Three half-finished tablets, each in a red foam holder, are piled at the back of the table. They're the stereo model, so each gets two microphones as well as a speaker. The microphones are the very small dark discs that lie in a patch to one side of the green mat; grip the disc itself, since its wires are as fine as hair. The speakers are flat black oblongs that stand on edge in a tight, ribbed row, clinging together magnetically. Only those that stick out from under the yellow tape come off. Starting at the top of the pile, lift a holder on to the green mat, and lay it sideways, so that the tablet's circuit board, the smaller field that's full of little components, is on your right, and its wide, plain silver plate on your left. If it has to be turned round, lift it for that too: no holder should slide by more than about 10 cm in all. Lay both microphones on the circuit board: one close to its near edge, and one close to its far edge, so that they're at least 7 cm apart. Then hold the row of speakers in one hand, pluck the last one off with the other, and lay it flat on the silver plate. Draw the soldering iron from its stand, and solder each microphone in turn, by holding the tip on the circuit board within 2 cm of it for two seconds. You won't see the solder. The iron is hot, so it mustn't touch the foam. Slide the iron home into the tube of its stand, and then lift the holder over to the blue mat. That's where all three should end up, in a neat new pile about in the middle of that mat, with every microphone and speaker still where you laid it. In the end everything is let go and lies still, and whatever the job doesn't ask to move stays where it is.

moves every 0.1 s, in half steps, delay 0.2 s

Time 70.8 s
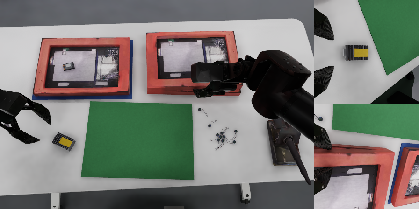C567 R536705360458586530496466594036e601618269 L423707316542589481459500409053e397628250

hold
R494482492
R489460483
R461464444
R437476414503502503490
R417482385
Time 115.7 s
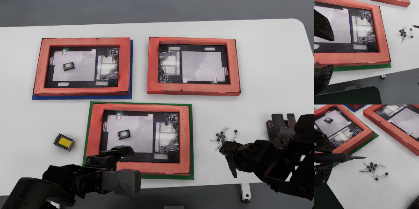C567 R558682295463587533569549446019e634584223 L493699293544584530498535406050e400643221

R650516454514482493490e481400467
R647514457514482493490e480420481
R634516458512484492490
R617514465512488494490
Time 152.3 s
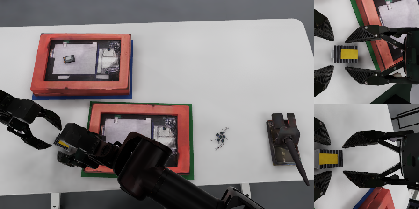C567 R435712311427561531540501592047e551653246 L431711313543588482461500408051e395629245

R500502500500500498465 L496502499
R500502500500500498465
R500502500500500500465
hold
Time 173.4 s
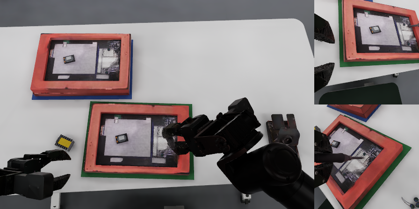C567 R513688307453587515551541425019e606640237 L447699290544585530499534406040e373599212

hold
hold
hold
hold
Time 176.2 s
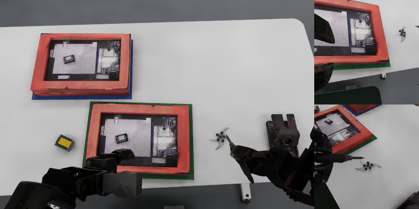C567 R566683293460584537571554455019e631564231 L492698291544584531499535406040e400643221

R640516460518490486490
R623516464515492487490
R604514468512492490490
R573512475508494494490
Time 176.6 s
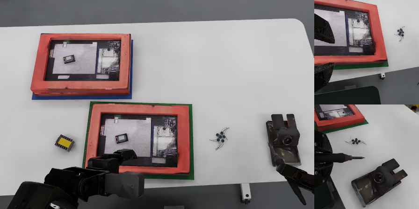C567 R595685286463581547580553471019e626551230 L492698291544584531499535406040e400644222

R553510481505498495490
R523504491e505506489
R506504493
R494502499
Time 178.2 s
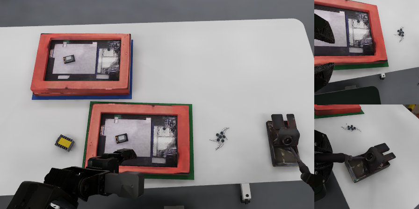C567 R603689285465579550579554472019e628554228 L492698291544584531499535406040e400644222

R497504522502502502490
R498504518503502505490
R498506516501502504490
R498504518501502504490
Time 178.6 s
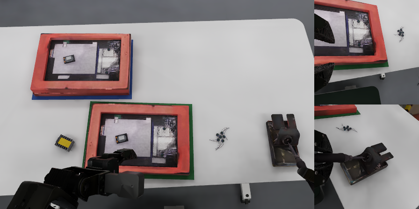C567 R603690288464578551577556470019e630558228 L492698291544584531499535406040e400644222

R498502520501502504490
R498504518
R498502516503500505490
R497500512
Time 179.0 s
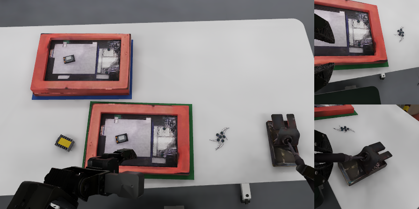C567 R603692290462577552575558469019e630560227 L492698291544584531499535406040e400644222

R500500508
R499498506
R499498506
R497498505
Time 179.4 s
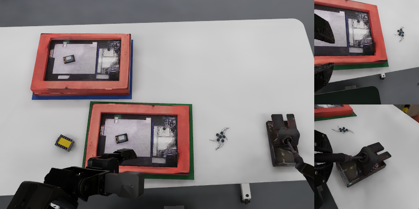C567 R603692291462576552575559469019e631561227 L492698291544584531499535406040e400644222

R497498505
R499498504
hold
hold
hold
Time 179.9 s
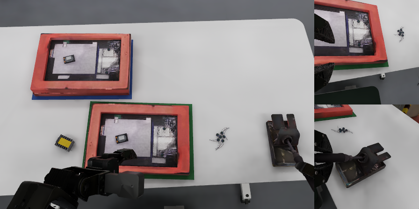C567 R603692291461576552575559469019e631563228 L492698291544584531499535406040e400644222

R499508514
R500516529
R498520536
R498522538500502498490
R495516530
R495512521
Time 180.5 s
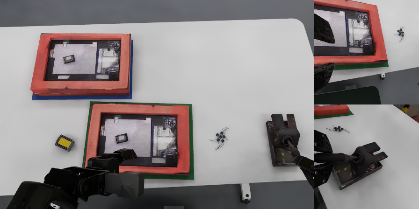C567 R603695298462576553575558469019e632567227 L492698291544584531499535406040e400644222

R498510516
R500510516
R500506508
hold
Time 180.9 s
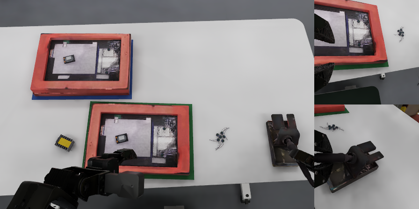C567 R603698302462576553575559469019e633572227 L492698291544584531499535406040e400644222

hold
hold
R501504504502500500490 L500522498
R500508508 L500542498
R500506508502500500524 L499552494
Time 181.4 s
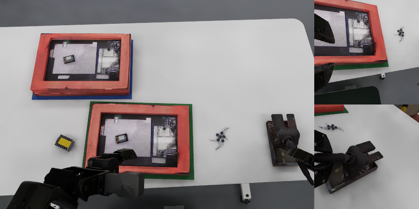C567 R603698302462576553575559469019e634573227 L492699292544584531499535406040e400644221

R499502504502500500524 L501550494
R500502500500500500522 L503534495
R498502498500500500510 L503520497
L504506499500498498460
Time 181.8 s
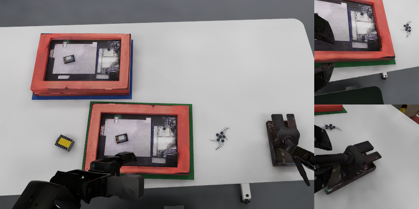C567 R603699304462575554575559470040e634575227 L492709291544585531499535406040e401645219

L502502498500498500460
L505500497498500500469
L504498501500500498479
L504498499500500498479
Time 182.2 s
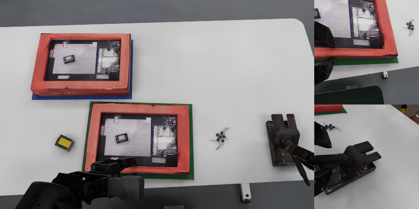C567 R603698304462575554575559470042e634575227 L492710291543585531499534406022e401645218

L504498499500500500479
hold
hold
hold
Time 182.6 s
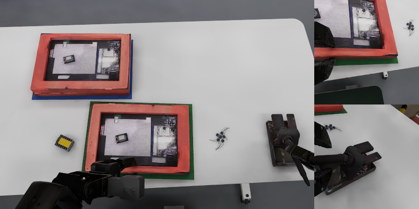C567 R602698304462575554575559470042e634574227 L492710291543585531500534406022e402645218

hold
R520482511 L502474502
R539466525 L499450504
R552426534 L477418538
R545392535 L454402568
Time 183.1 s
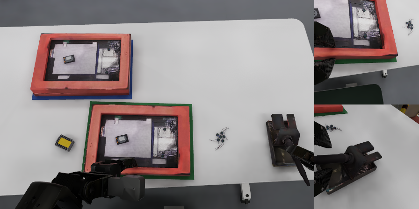C567 R606697304462576553574559469042e633571227 L493706289544585529499532405022e401644220

R534406524 L429420607508496500490
R523438507 L418448621506496499490
R508472500 L402476626503494503490
R506488501 L401484631503494503490
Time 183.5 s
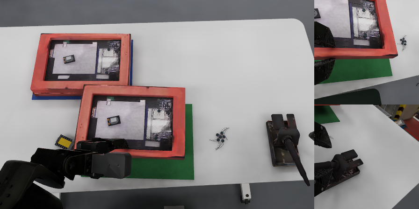C567 R612680308462575554574560470042e630560228 L482692304545585528499532405022e397639226

L401490630503494503490
L402492628503494503490
L404490626503494503490e513490550
L406490626502494500490e522492558
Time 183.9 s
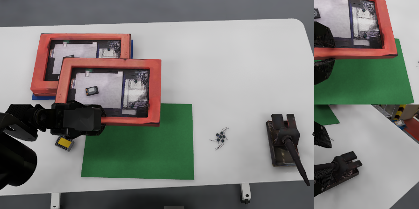C567 R612679309462575554575559470042e629558228 L462692330543585530500533406022e396635236

L416494617502494500490
L423496604502494500490
L452508567
L473520537
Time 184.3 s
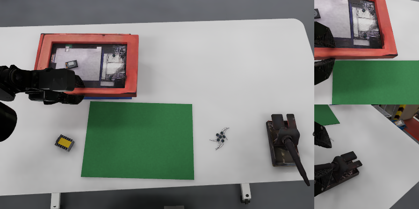C567 R612679309462575554575559470042e629557228 L448692349542585531502533406022e399634244

L491520514
L494512507
L496504507
L497504505
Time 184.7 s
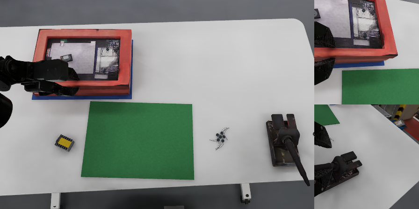C567 R612679309462575554575559470042e629557228 L445697353542585531502533406022e401633248

L497502505502498500519
L497500503500498500519
L495498503500500500517
L496498501500500500507
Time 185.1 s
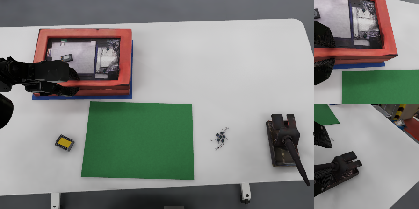C567 R612678309462575554575559470042e629557228 L446697353542585532503534406033e401633248

L494500501
L494500501
L496500501
L496500499
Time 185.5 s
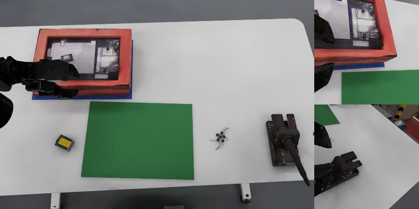C567 R612679309462575554575559470042e629557228 L445697354542585532502534406039e401633249

hold
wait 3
L500478500
L500456500
L483432474
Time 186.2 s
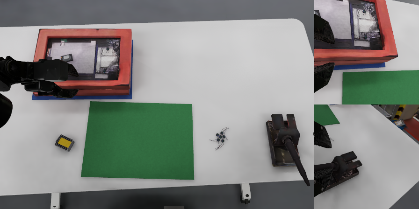C567 R612679309462575554575559470042e629557228 L445695353542585531503533406039e399632247

L468420444
L455434428
L457450427
L468470444
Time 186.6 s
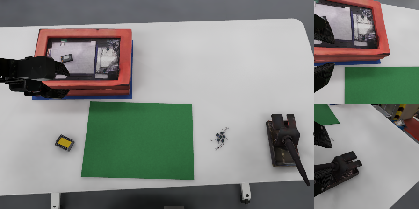C567 R612679309462575554575559470042e629557228 L439680343543585532503534406039e391628239

L478480462
L492492482
L497498495
hold
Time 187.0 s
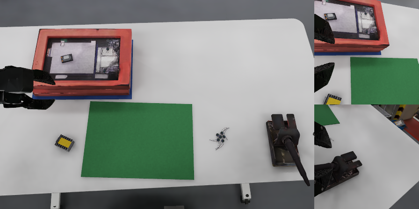C567 R612679309462575554575559470042e629557228 L435677336542585532503534406039e386624233

hold
hold
hold
hold
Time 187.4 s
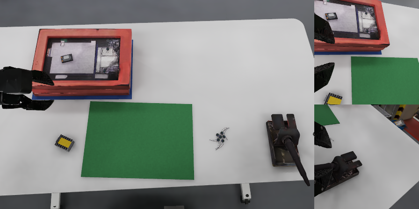C567 R612679309462575554575559470042e629557228 L435677336542585532503534406039e385624232

hold
hold
hold
hold
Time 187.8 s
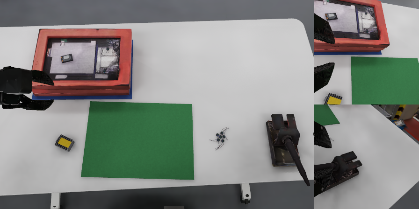C567 R612679309462575554575559470042e629557228 L435677336542585532503534406039e385624232

hold
hold
hold
hold
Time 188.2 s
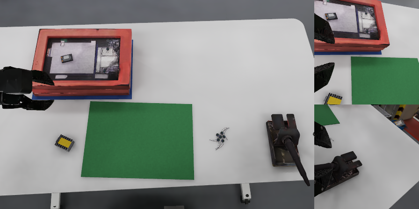C567 R612679309462575554575559470042e629557228 L435677336542585532503534406039e385624232

done
